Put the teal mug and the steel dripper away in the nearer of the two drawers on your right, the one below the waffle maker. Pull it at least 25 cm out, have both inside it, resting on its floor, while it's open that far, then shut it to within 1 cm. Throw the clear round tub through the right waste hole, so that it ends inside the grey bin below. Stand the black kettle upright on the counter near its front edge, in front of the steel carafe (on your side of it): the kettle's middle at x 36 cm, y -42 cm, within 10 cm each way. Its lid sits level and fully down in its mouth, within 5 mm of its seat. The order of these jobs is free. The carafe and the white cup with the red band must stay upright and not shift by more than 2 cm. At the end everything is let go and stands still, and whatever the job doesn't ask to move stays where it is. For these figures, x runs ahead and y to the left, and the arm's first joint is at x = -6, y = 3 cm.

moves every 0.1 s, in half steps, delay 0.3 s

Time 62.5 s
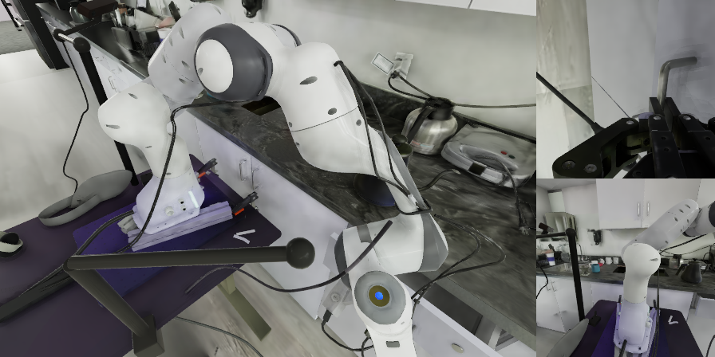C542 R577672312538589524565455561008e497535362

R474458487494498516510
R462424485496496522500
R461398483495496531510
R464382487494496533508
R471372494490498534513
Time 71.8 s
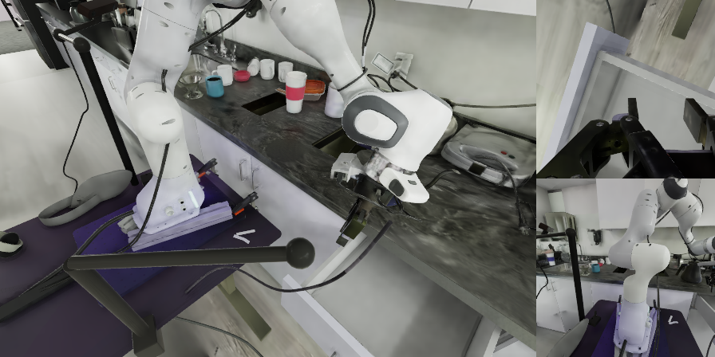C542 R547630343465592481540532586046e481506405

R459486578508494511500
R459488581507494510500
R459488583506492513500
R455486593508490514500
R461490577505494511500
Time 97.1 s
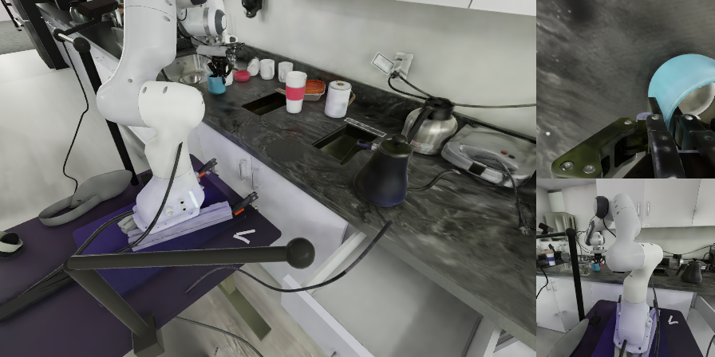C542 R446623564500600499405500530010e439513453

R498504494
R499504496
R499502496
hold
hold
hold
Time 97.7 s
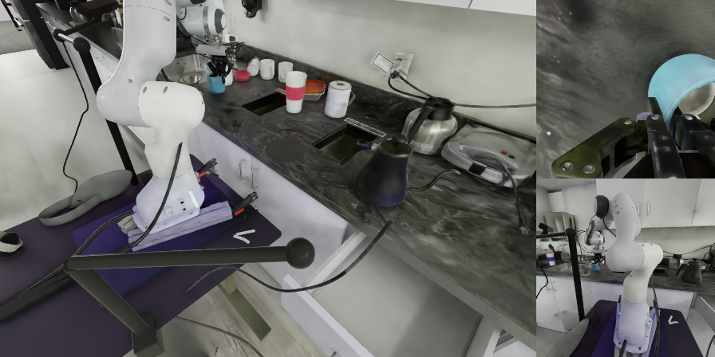C542 R445622564500600499405500530010e439513453

hold
hold
hold
R502502503
R502486503
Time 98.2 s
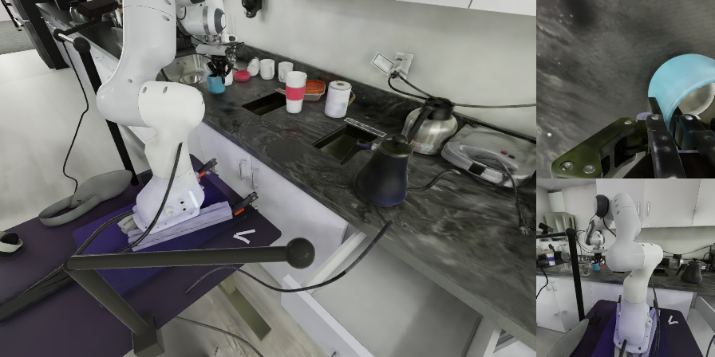C542 R445622563500600499405500530010e439512452

R501472504
R500458503
R498448501
R499460498
R500474497
R500490497
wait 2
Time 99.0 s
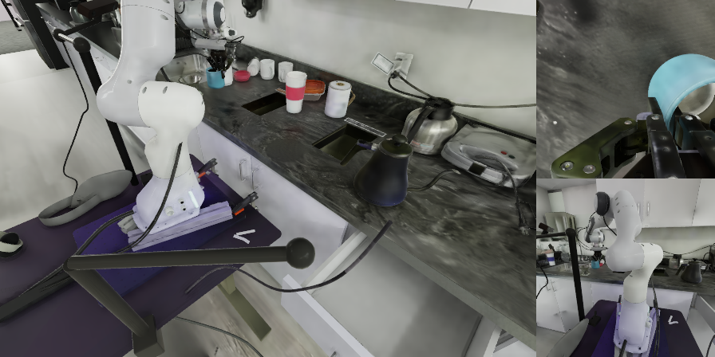C542 R445615564500600501405500530010e439510450

R501500504
R500500507
R500500507
R500502507
R500504507
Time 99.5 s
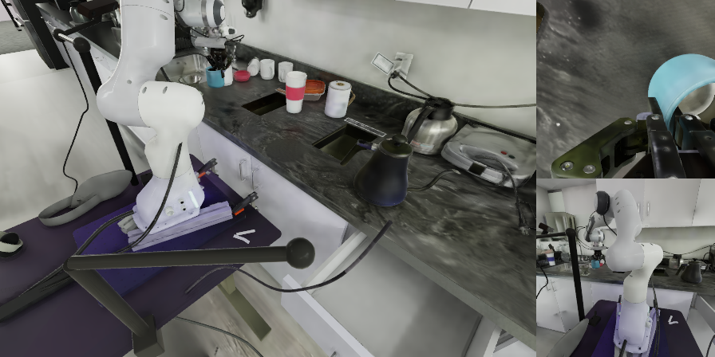C542 R445615562500600499405500530010e439510450

R499506506
R501506504
R500504503
hold
hold
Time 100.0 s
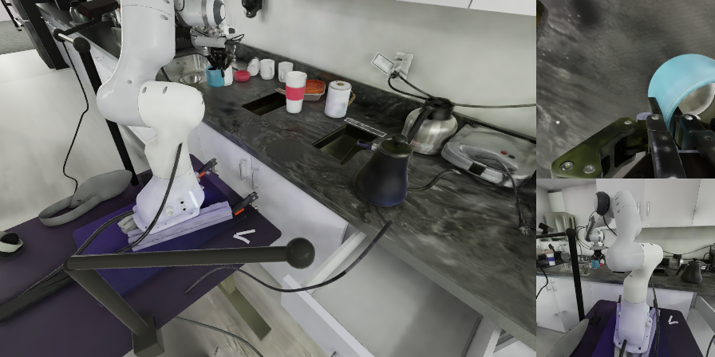C542 R445614563500600499405500530010e439510450

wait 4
R519492474500498500490
R537484452500496500490
R552478429
R544476430500496500490
R544478420502496499490
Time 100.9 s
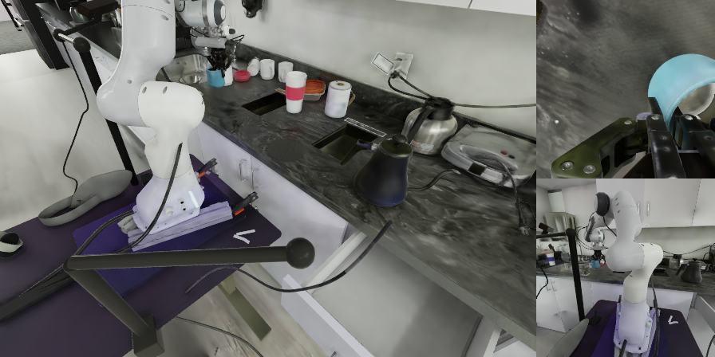C542 R446615563500600499404500530010e439510450

R542482414503494500490
R548488405503494500490
R541492419504494499490
R544492417504496499490
R545494414506494498490
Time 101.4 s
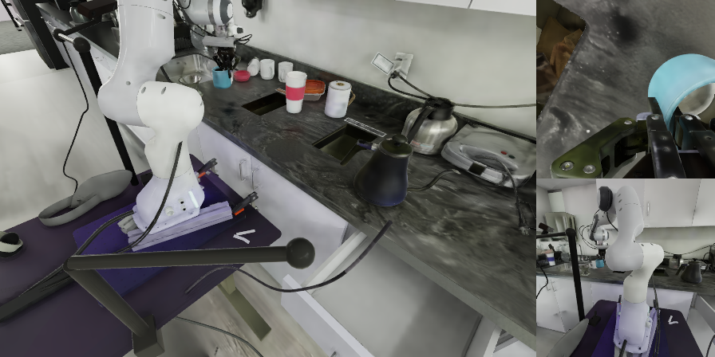C542 R456612554499600497404500527010e441506444

R550494408504494499490
R542494421504496499490
R545492419506496498490
R547494418506496498490
R553494409506494498490
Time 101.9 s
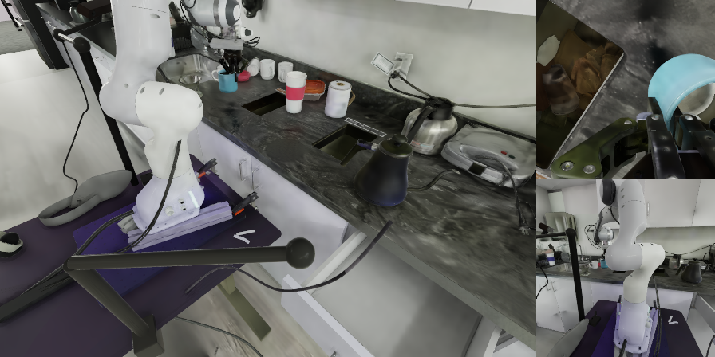C542 R465612541499600497403500523010e443500435

R543494423506496498490
R544494420506496498490
R545494419506496498490
R552496411506496498490
R543496426506496498490
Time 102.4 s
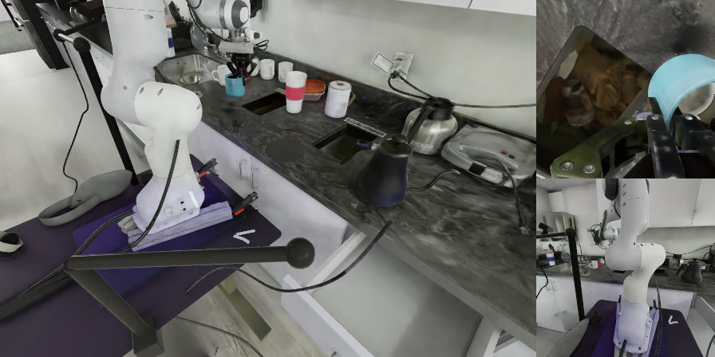C542 R474612529499600496402500520010e443496428

R543496423506496498490
R544496420506496498490
R549496414506496498490
R541496427506496498490
R542496424506496498490
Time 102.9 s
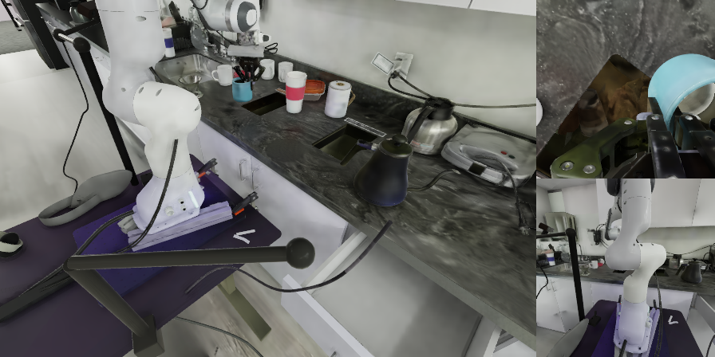C542 R483612517499600496402500518010e443494421

R543496423506496498490
R550496415506496498490
R541496429506496498490
R543496426506498498490
R542496424505498497490
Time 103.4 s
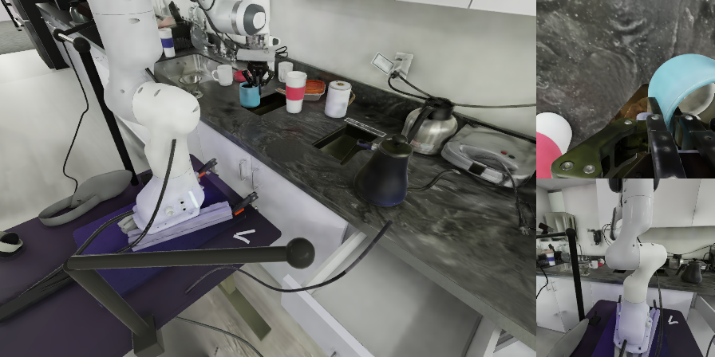C542 R493612505499600496401499515010e443492415

R549496416505498497490
R541496429507498495490
R540496425507498495490
R539496421507500495490
R544496410505502497490
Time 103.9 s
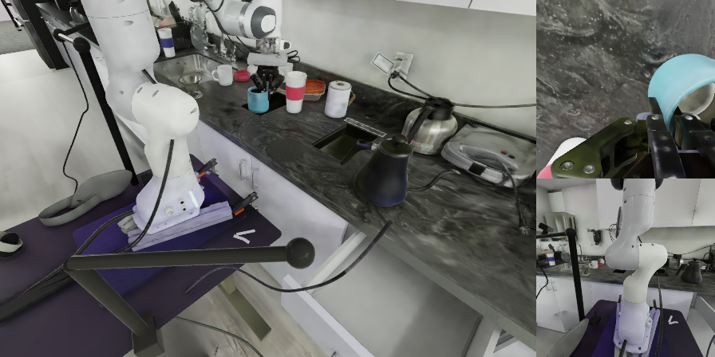C542 R502612493498600496401498514010e442491409

R536496423505502497490
R537498420505500497490
R535500419
R540504411
R532502424
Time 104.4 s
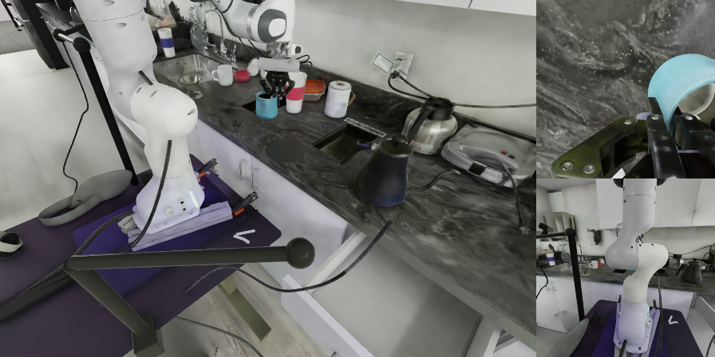C542 R510612480497600497401497515010e442490404

R534502420
R536502416504498495490
R540502408
R533500422
R534500420501498494490
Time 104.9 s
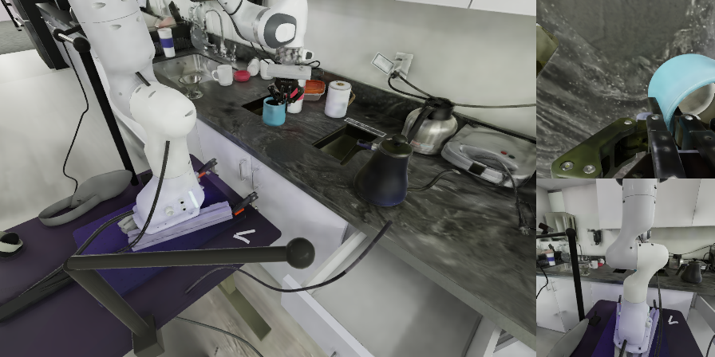C542 R517612467495600498401496515010e442490400

R533498418501498494490
R536498409501498494490
R528498422
R525496418
R526496415
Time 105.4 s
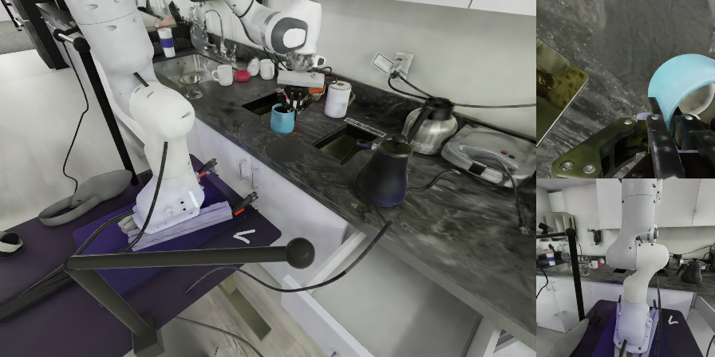C542 R525613454495600498401495515010e442489397

R529496406
R522496421
R521494419
R521492416
R526492408500498497490
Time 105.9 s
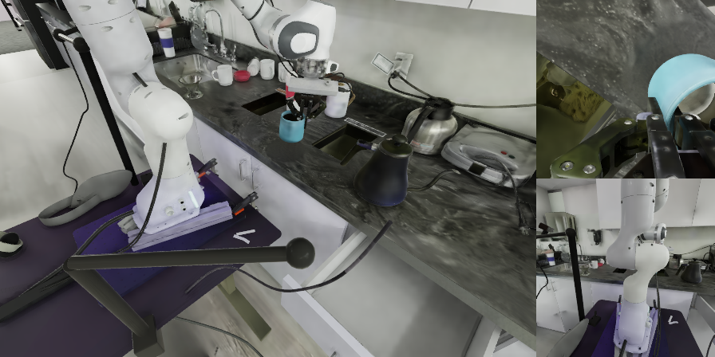C542 R532613440495600499401495516010e442489395

R519492423
R521488419
R524486417498500497490
R528484409
R523486422
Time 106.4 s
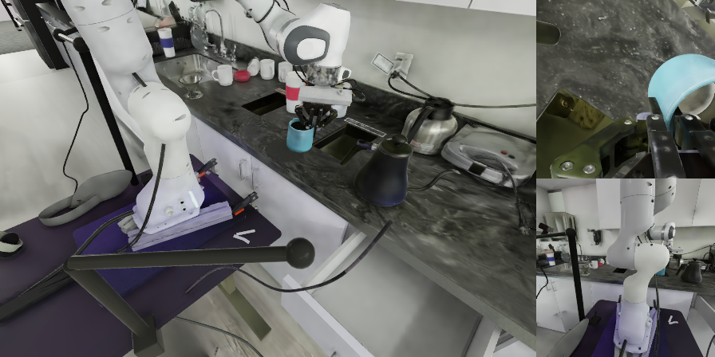C542 R538612426495600500401495516010e442489392

R524486419
R524486417499500498490
R529484406
R524488419
R525490418496502498490
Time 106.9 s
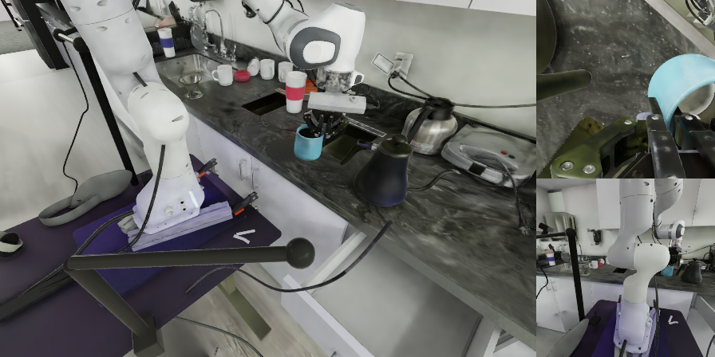C542 R543611413496600500402496517010e442490390

R527492417
R532494406
R527496420496500501490
R529498416496502501490
R530500415
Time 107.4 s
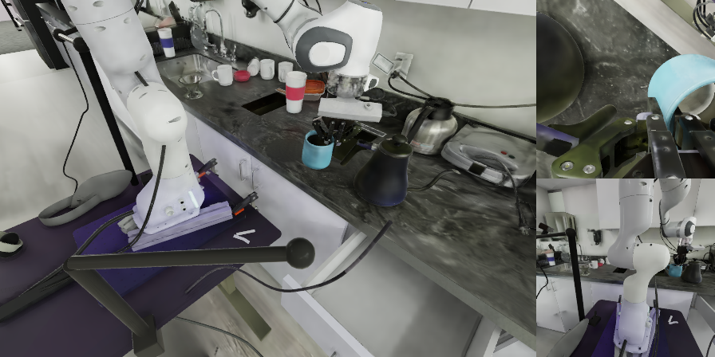C542 R547608399497600502402497519010e442490388

R533500408496504501490
R527500424
R527504424
R531506422500504500490
R534508412
